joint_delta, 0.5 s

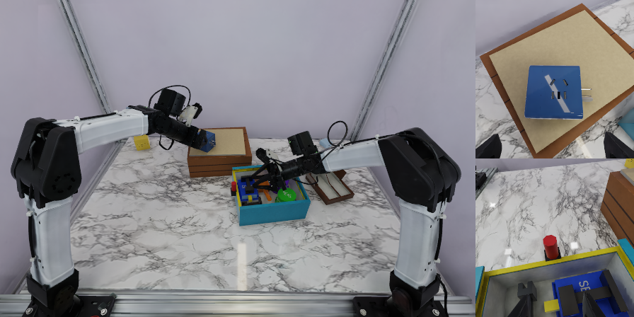R joints 27 114 69 -2 -54 -34, 348 -69 116, -1 90 -43, 100 -3 -9, 41. L joints -26 114 97 -27 2 2, 496 148 183, 64 -34 -69, -48 -88 0, 89. Camera -180 1 658, 76 -1 -64, 0 -100 1

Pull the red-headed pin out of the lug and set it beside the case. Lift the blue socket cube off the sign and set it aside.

R503568572491419414499 L502485490527511506501
